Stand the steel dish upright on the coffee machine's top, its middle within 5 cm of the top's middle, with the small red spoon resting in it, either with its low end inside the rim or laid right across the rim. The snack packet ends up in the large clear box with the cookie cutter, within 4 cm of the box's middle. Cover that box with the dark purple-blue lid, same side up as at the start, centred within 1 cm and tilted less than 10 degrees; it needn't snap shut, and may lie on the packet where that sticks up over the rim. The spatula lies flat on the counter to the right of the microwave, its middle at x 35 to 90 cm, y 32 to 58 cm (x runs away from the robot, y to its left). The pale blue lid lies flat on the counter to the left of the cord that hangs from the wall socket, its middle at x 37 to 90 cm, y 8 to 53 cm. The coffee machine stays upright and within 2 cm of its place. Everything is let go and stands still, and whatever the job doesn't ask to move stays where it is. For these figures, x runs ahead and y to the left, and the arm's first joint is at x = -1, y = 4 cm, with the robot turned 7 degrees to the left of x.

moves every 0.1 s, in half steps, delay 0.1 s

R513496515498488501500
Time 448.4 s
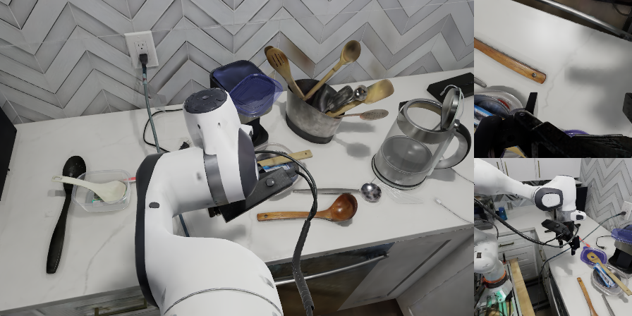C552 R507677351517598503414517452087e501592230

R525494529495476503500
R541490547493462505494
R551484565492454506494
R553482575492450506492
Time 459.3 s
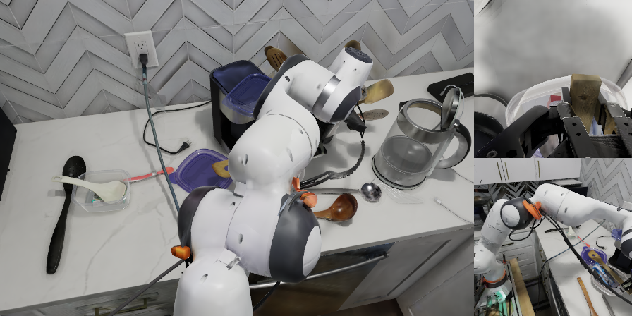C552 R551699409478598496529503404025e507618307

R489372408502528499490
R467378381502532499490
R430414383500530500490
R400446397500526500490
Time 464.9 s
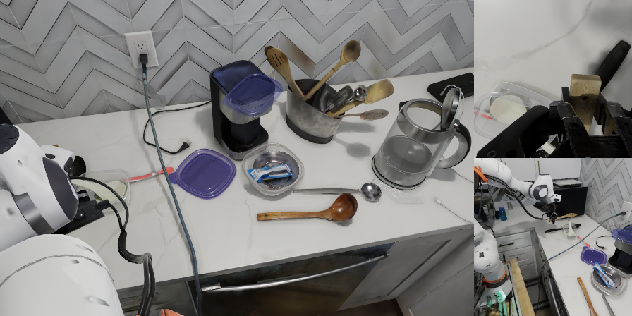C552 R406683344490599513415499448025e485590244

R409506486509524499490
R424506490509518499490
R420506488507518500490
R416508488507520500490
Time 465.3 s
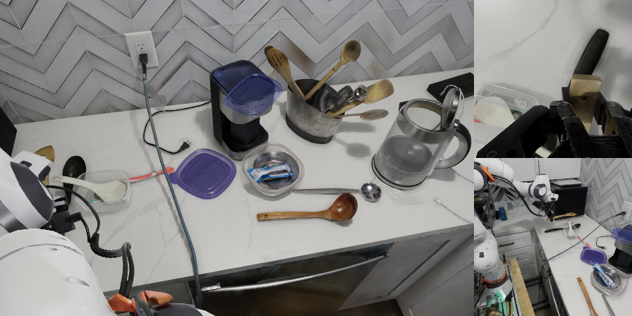C552 R395685342492599515410499457025e482591249

R406510485507524500490
R422508487507518500490
R422520484507516500490
R422530484506518498490
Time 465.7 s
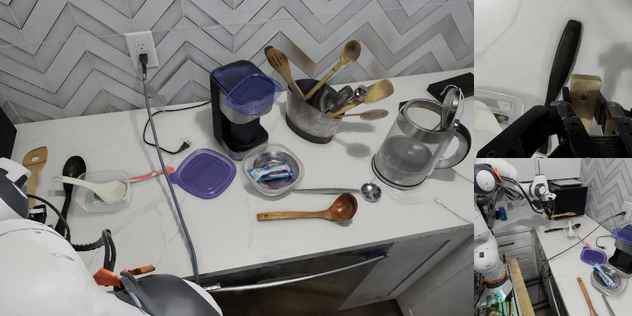C552 R384687340493598517406499467025e478592256

R415540480506520498490
R430532481504514499490
R438546482504510499490
R449558487506510501490
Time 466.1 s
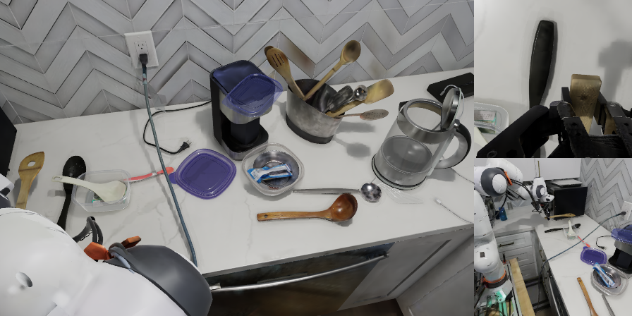C552 R374692338495598518403500476025e474594264

R451568486507508500490
R455558485506506501490
R462554485507502503490
R471546491507500503490
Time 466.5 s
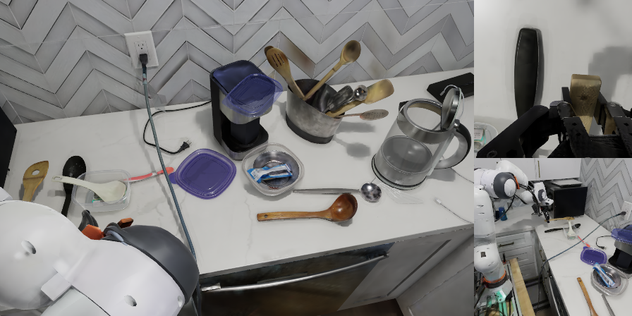C552 R370702337497598517402500481025e471597272

R480540492508498501490
R484534492508498501490
R485528489508496501490
R486522488508496501490
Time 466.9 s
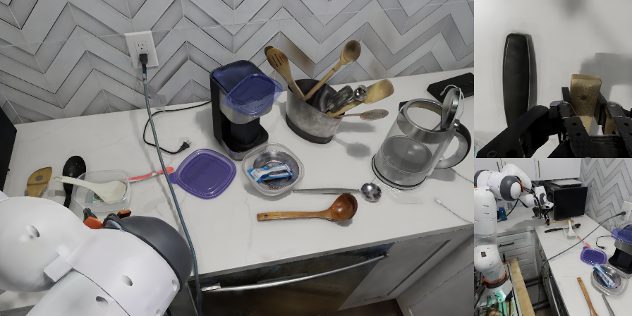C552 R368709338497599517402500482025e469600276

R486518488508496501490
R488516486508496501490
R488516486508496501490
R488516486508496501490
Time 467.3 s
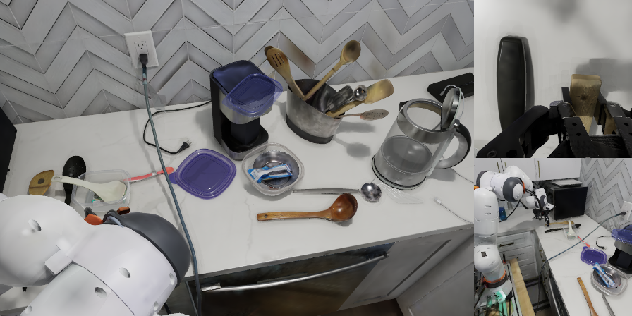C552 R368713338497599517402500483025e467601278

R490510485510496503490
R491504487510496503490
R492500486508496501490
R494498485508496501490
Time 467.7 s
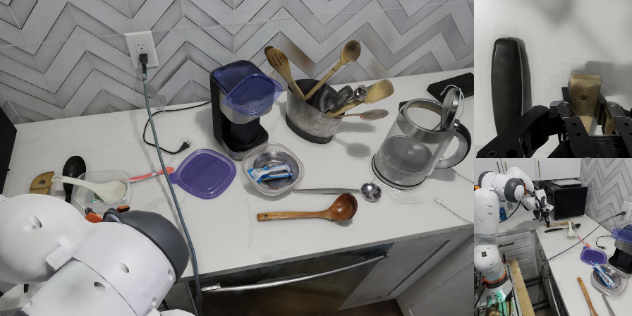C552 R367715338497599517402500483025e467602279

R494496485508496501490
R493496483508496501490
R496496483508496501490
R502496489
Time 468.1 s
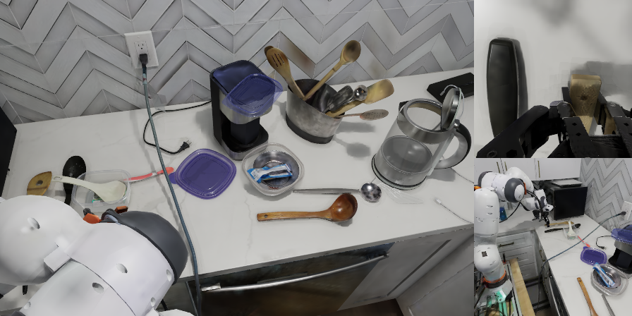C552 R366715337496598518402500482025e466602279

R508494494
R510492500
R510492503
R504496502
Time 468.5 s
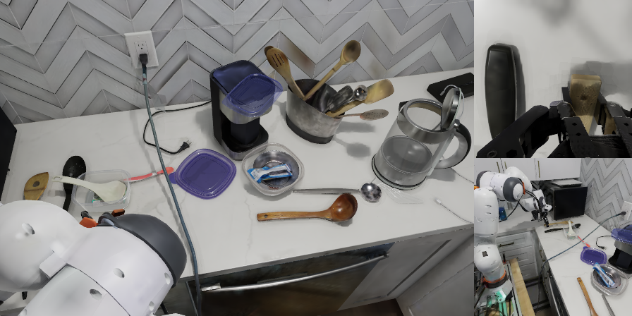C552 R366715336496598521402500481025e467601277

hold
hold
R497504500
hold
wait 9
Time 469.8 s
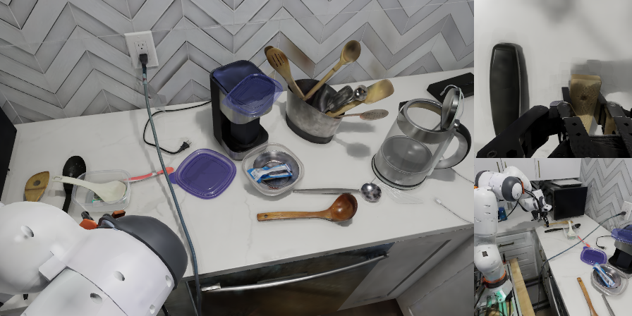C552 R367714336496598521402500481025e467600277

hold
R498504501
R498510501
R498516501
R498518501
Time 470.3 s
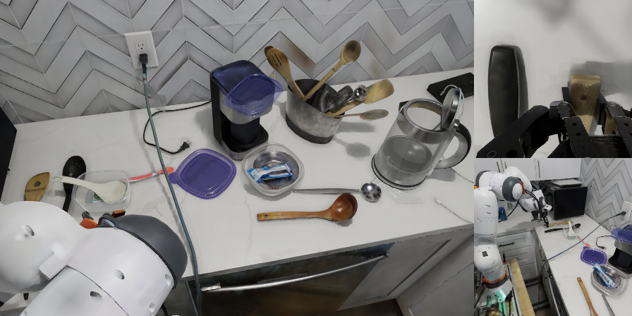C552 R367715336496598521402500481025e467601277

R500520503
R500520503
R502522503
R502522503
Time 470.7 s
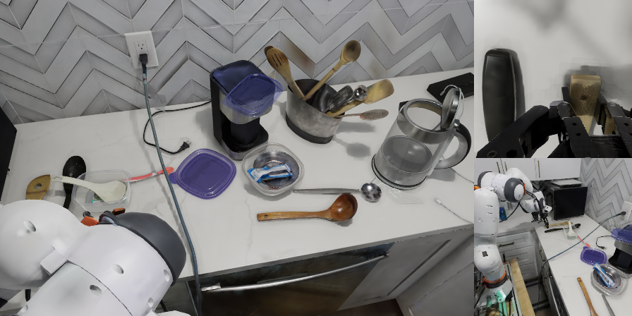C552 R366718336496598520402500481025e466602278

R500500500
R500500500
hold
hold
R500500500500500500517
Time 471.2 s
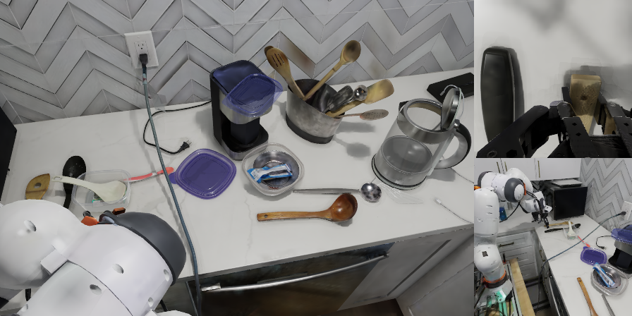C552 R366718336495598521402499481025e466602279

R500498500500500500517
R500498500500500500517
R500498500500500500511
hold
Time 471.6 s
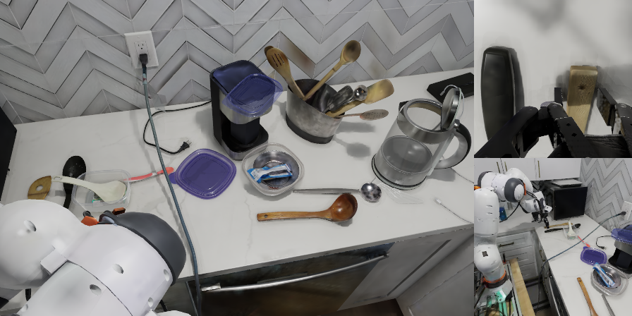C552 R366718336495598521402499481041e466602279

hold
hold
hold
R500458497
R502422496
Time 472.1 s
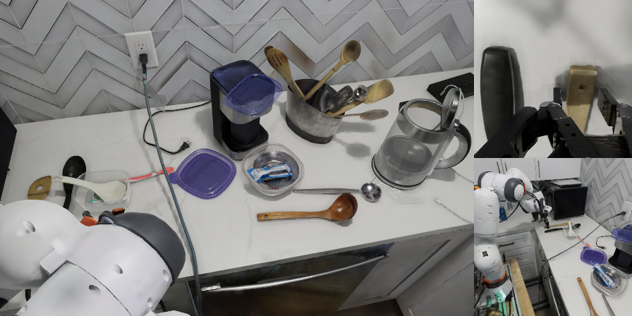C552 R366717336495598521402499481042e466601278

R515380497
R532352497499496496500
R563348507498490494500
R588356516497486492500
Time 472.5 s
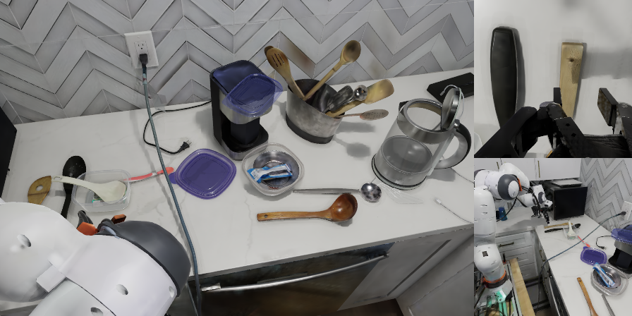C552 R365705337493598521402497481042e468599274

R602392523497486492500
R606424525496486491500
R605450524496486491500
R585478513496488491500
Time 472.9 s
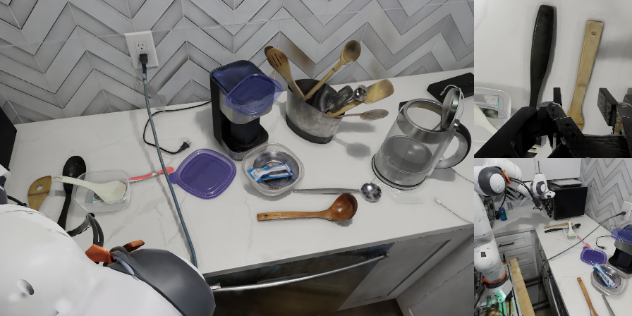C552 R375685342493598520403498476042e475593262

R585484513497488492500
R590482512495488493500
R600478517495486493500
R587480512495490493500
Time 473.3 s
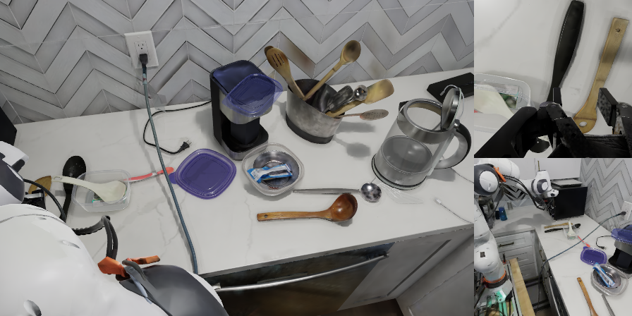C552 R386679347494598518405500469042e479592257

R587478512497490492500
R589478511497488492500
R596476515495486493500
R583482510495490493500
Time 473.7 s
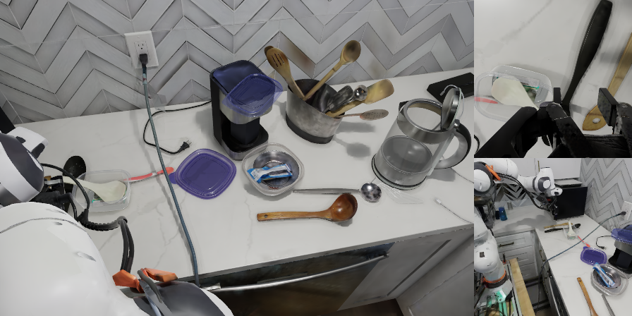C552 R397675351495598517407501464042e482591254

R585482513495490493500
R587480512495488493500
R595478516494486495500
R579484511494488495500
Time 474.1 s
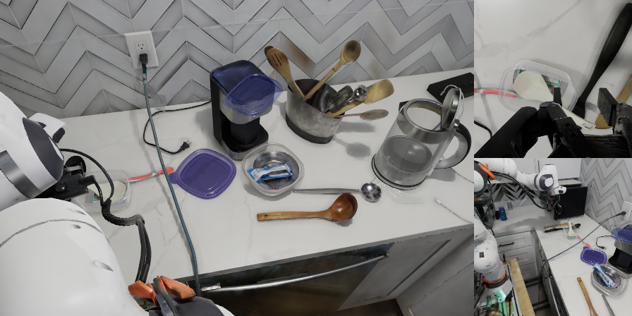C552 R407671356496599516409502460042e484591251

R580482512494488495500
R580480512494488495500
R588474516494486495500
R572478512495490496500
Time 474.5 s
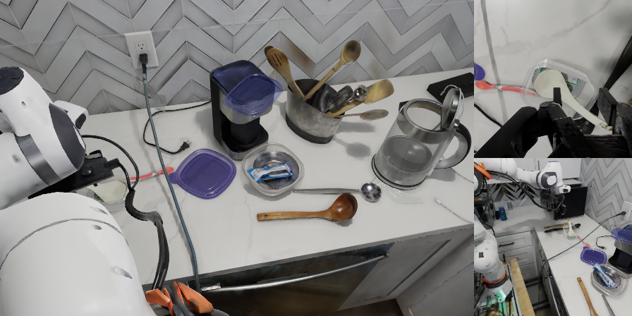C552 R418667360496599515411503455042e486590249

R574474514493490497500
R573472517493488497500
R582468523492486496500
R567474519493488497500
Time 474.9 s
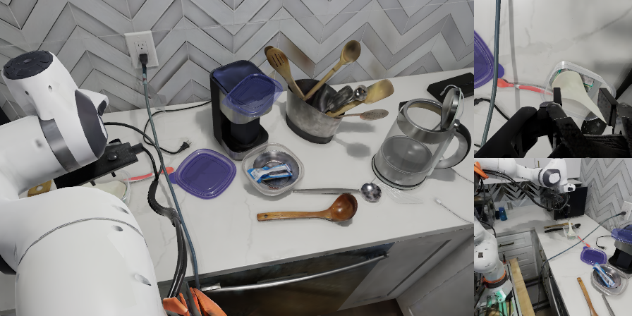C552 R428664363497599514413504451042e488590248

R568474520493488497500
R571474521493488497500
R581470524492486496500
R564474518493488497500
